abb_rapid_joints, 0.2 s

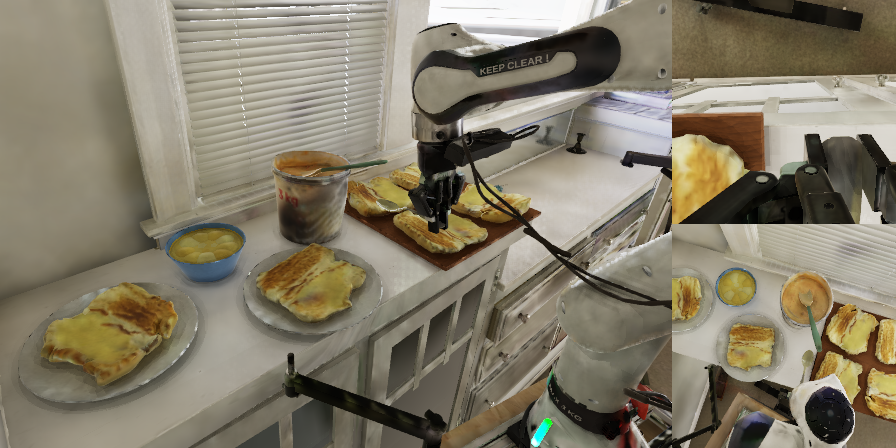R joints 3 -35 12 -144 5 100 2, 309 96 133, -16 -5 -99, -19 98 -2, 22. Camera -224 604 543, 76 -41 -50, -46 -89 2
MoveAbsJ [3.3,-34.9,11.9,-143.7,5.5,100.3,1.5], vmax, fine, tool0;
g_MoveTo 22.4;

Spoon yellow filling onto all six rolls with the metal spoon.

MoveAbsJ [5.6,-26.4,19.4,-132.9,10.6,99.3,13.6], vmax, fine, tool0;
g_MoveTo 0.4;
